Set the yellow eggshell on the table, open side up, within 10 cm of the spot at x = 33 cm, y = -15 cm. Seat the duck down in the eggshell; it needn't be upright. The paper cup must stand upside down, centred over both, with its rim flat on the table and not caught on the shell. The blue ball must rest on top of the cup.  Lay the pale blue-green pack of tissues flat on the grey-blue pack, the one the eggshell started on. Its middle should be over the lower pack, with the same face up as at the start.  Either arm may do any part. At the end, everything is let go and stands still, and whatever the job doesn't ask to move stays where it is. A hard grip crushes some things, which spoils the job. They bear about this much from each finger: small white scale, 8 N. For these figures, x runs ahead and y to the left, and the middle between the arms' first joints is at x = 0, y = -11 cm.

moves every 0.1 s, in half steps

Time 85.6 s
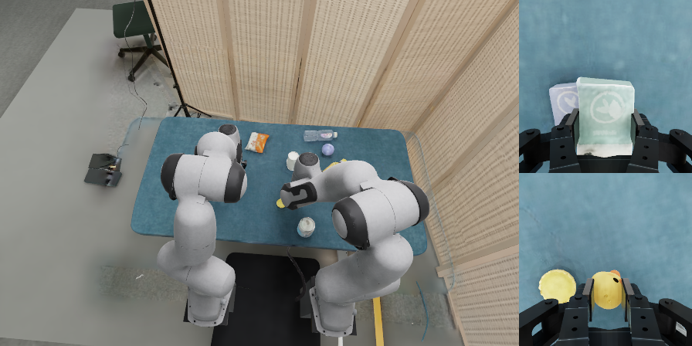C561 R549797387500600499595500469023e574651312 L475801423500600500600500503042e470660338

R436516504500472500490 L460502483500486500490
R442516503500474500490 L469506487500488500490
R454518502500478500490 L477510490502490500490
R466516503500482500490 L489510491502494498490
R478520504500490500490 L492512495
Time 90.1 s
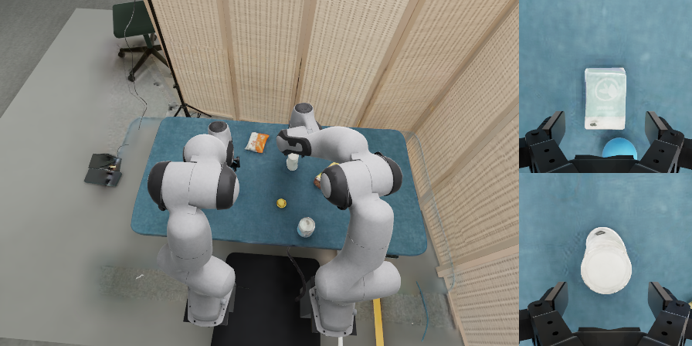C561 R550790441501600500599499488070e575668341 L467792420500600500599500511072e465655330

R503502516
R503502516
R503502514
R503502508
hold
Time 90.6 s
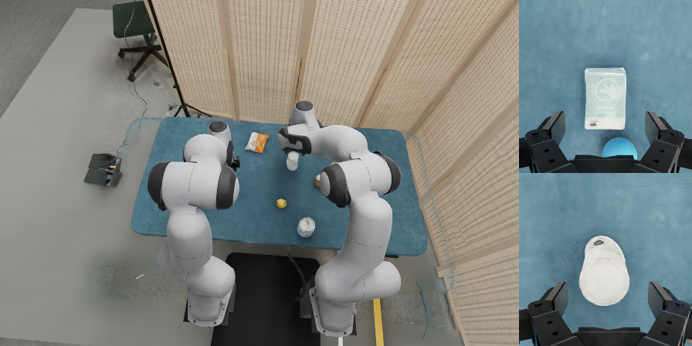C561 R551790444501600500599499488070e575669343 L467792420500600500599500511072e465655330

hold
hold
R498514500500494502500
R496524502500488502500
R494530503500486500500
R496522504500488500500
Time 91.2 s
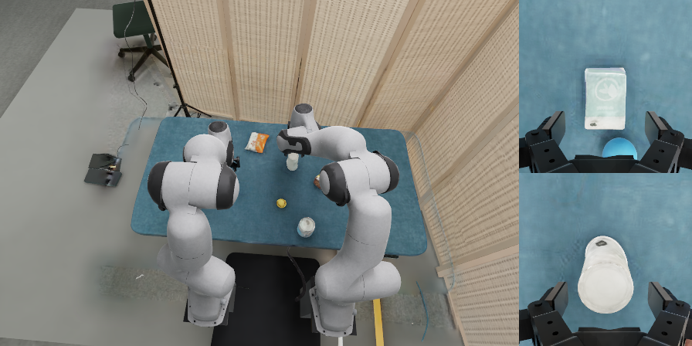C561 R550794444501600499600499496070e575671345 L467792420500600500599500511072e465655330

R496510504
R500510504
R500514500500498500500
R498516500
R498516502502498500500
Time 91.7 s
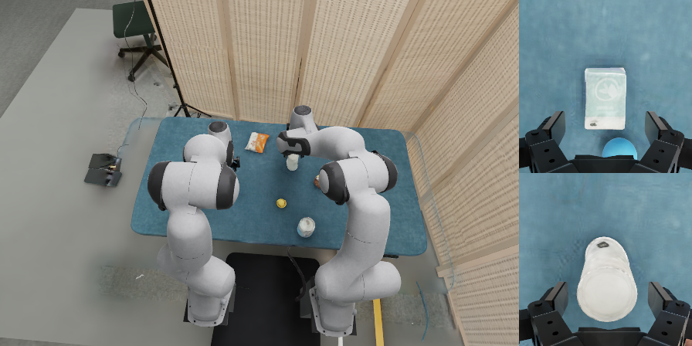C561 R550797444501600499600499498070e575673346 L467792420500600500599500511072e465655330

R498510502502498500480
R498508500500498500480
R498502500500500500483
R500500502500500502492
hold
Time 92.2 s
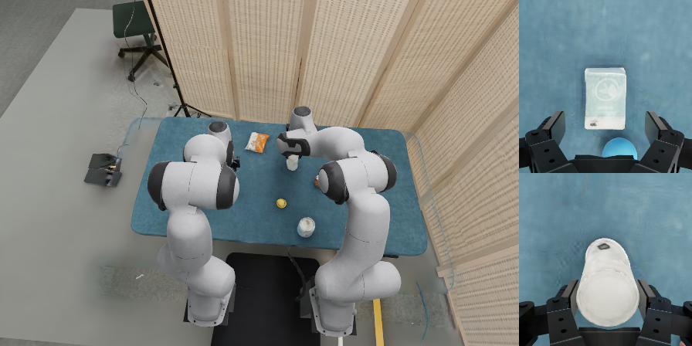C561 R550798444501600499600499499050e575673347 L467792420500600500599500511072e465655330

hold
hold
hold
hold
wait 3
R500486496
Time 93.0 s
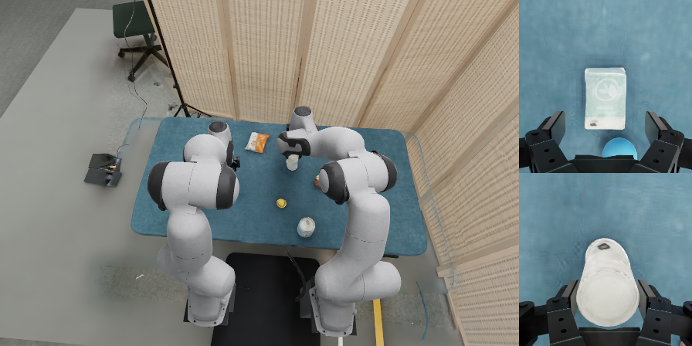C561 R550798444500600499600500499050e575673346 L467792420500600500599500511072e465655330

R497472494
R496460478500486498500
R495460462500470498500
R494474450500464500500
R495484448500466500500
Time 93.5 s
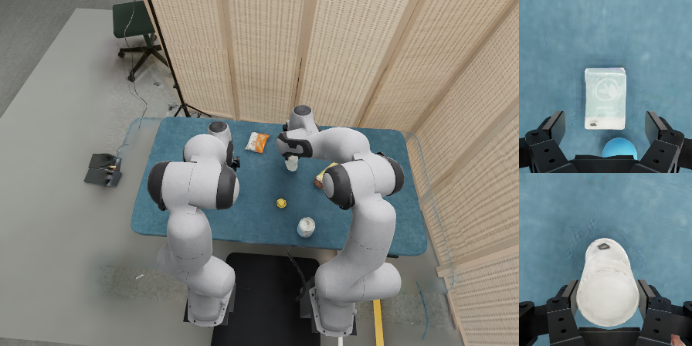C561 R548791437500600499598500520050e576667340 L467792420500600500599500511072e465655330

R495488448500466500500
R493488448500466500500
R493486448500466500500
R493488448502464500500
R491488449502464500500
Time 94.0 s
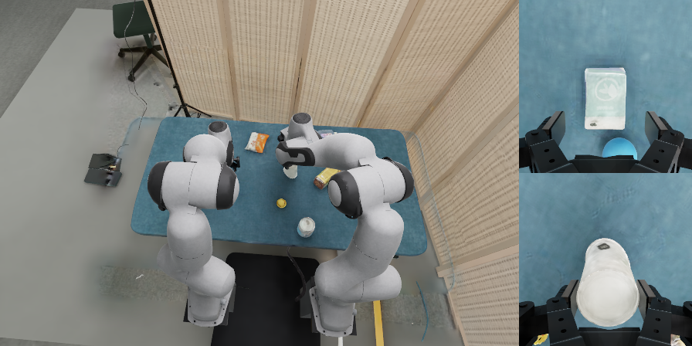C561 R546788425500600500586500551050e577660331 L467792420500600500599500511072e465655330

R493488446500466500500
R495488448500466500500
R493488448500466500500
R493488446500466500500 L506506479
R491486447500466500500 L513510461
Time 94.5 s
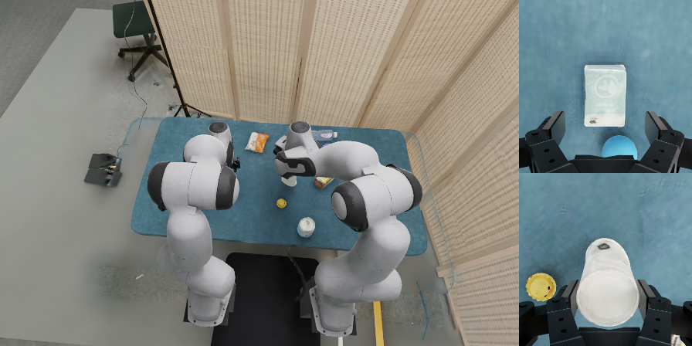C561 R543785412501600499565500576050e577655322 L468793417499600499599501511072e465654329

R493488448502466500500 L521514442
R494492450502468500500 L521512446
R497496466500480500500 L513508465
R498498476500484500500 L510508475502502500500
R500498480500482500500 L508508475
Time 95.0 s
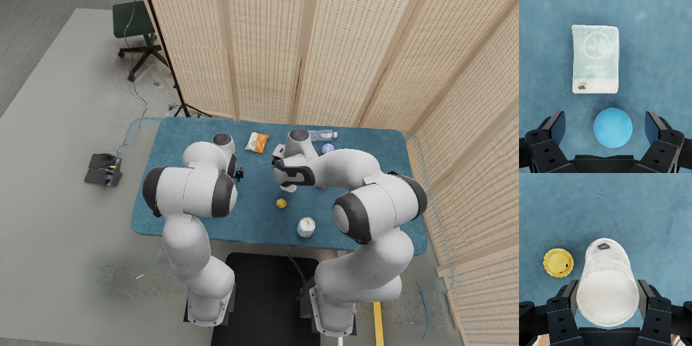C561 R541784403501600500545500589050e576652315 L472796406499600500599501510072e464652324

R498500472500484500500 L511508469
R498498476500488500500 L510504475
R499500486500492500500 L505502488
R501500490500490500500 L505504492
R501502490500488500500 L505504490
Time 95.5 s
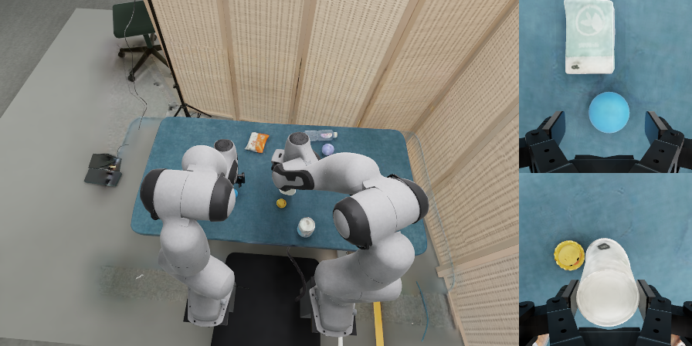C561 R541784399500600500535500594050e575651312 L474797401500600500599500510072e464651322

R501502486500488500500 L507504487
R499502488500486500500 L505502488500502500500
R501500488500486500500 L505502488
R501500490500492500500 L503502492
R501498494 L502502496
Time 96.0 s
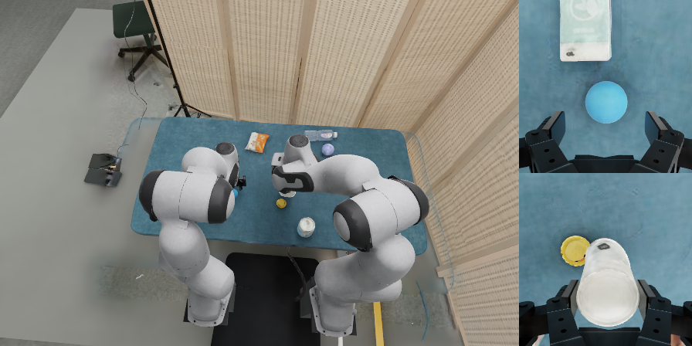C561 R540785397500600500525500597050e575650311 L475798398499600500600501509072e463651321

L500500502
hold
hold
hold
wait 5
R490504483 L500510502
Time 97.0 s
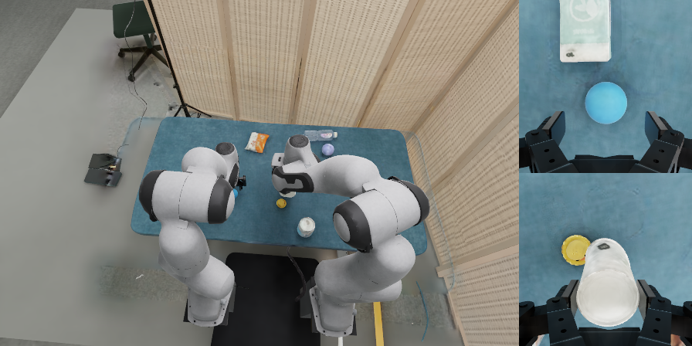C561 R540784397500600500525500597050e575650310 L475798398500600500600500509072e464651321

R479508468 L502520502
R470510454 L502532502
R468510457 L502536502
R479522470 L500534502
R488534483 L500532502
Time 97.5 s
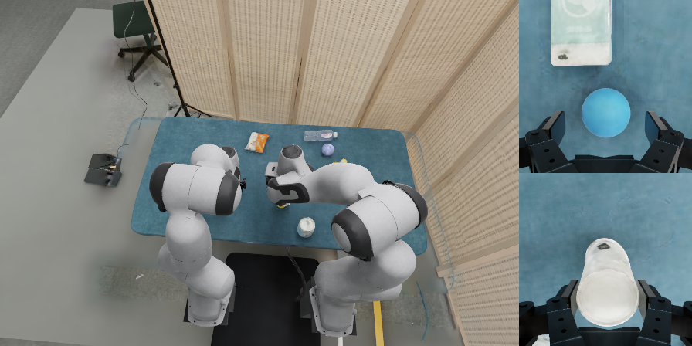C561 R534787387500600499525500597050e573649306 L475805399499600500600501509072e467653327

R496526496 L502518502
R498524502 L502514502
R500522504 L500512502
R498526502 L500514500
R498524502 L500512500
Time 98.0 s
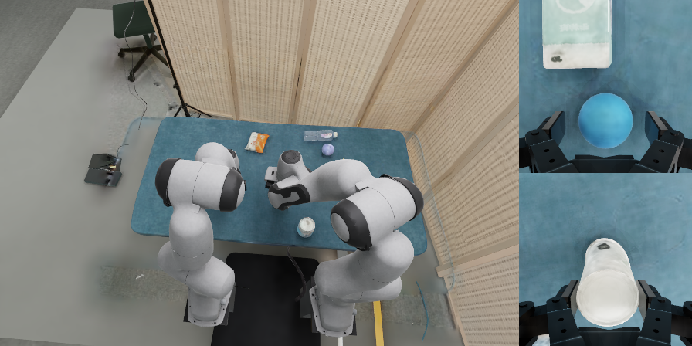C561 R534794386500600499525501597050e573651312 L475809399499600500600501509072e469656331

R498516504 L502504502
R498516502 L500504502
R498516502 L498506500
R498514504 L500506500500500500460
R498514504 L500504500500500500460
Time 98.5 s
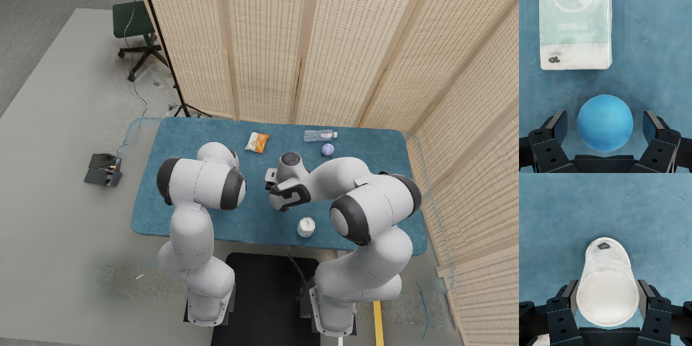C561 R534797386500600499525500597050e574652315 L475810399499600500600501509064e469656332

R498514502 L500502500500500498460
R498508502 L500502500500500498460
R498502504 L500500502500500500460
L500500502500500500460
L500500500500500500462
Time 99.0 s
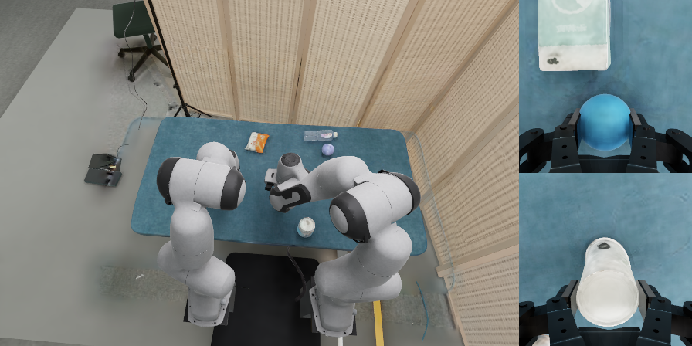C561 R534798386500600500525500597050e574653317 L475810399500600500600500509038e469656332

L500502498500500500462
L500502498500500500462
hold
hold
hold
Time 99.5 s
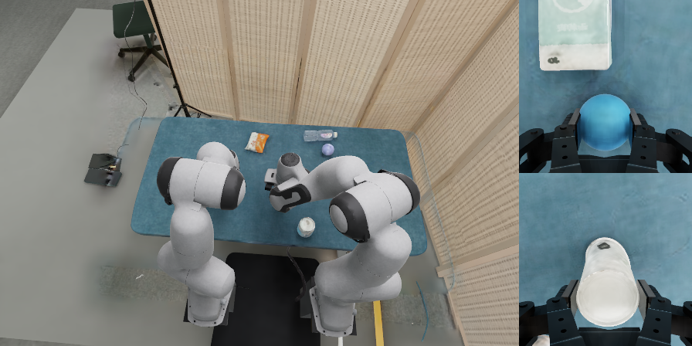C561 R534798387500600500525500597050e574653317 L475810399500600500600500509038e469656333

hold
R500498500500500500520
R500498500500500500520
R502476500500500500517 L500476500
R502456498500500500509 L500452500
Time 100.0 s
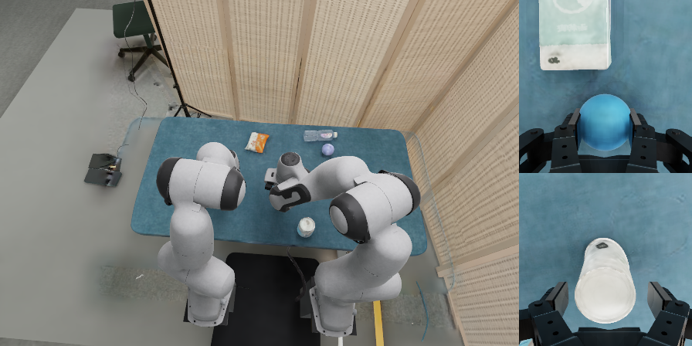C561 R534796387500600500526500597070e574652315 L475808399500600500600500509038e469655331

R520442494 L502420500
R537448491 L504410496
R559472491 L523430492
R566486492 L545452488
R567496490 L563474484
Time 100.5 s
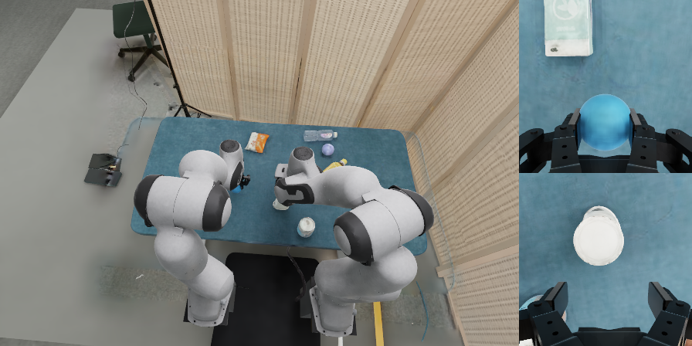C561 R546787386501600500526500597070e574648302 L482792397500600500600500509038e462649316

R568494492 L565478486
R568492492 L561478487
R568492492 L561478487
R568494492 L563480486
R568492492 L563478486
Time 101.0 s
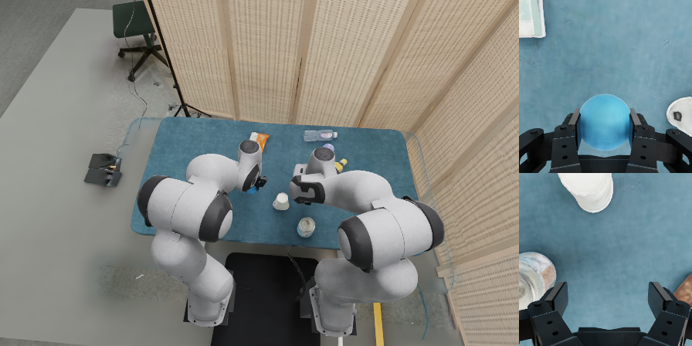C561 R563786385500600500526500597070e576647297 L500787393500600500600500509038e464648313

R567492490 L561480489
R567492490 L563478486
R567494490 L563482486
R568494492 L565486486
R568492492 L565492488
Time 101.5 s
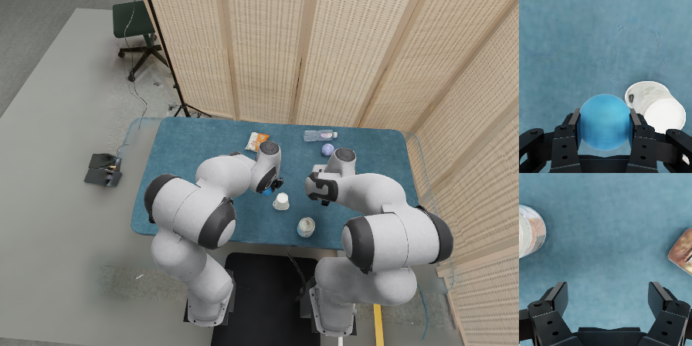C561 R581784383500600500526500597070e578647294 L517783390500600500600500509038e467649312

R568492492 L567498490
R561494491 L561502491
R551494491 L549504492
R539494492 L538502495
R530494495 L526510498
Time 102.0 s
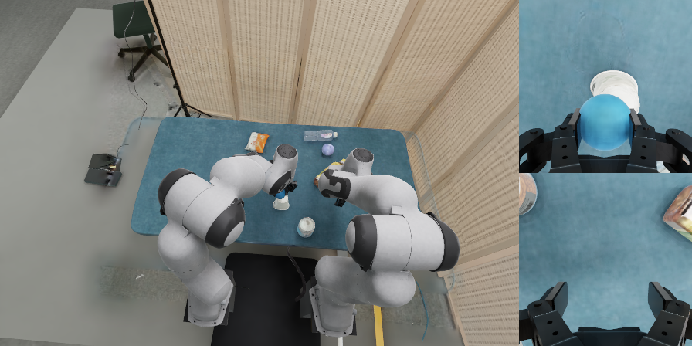C561 R594783382500600500526500597070e580646292 L531784387500600500600500509038e472650314

R524496496 L516516499
R520498496 L510520501
R516498497 L510514501
R512498497 L510506501
R506498497 L504506502
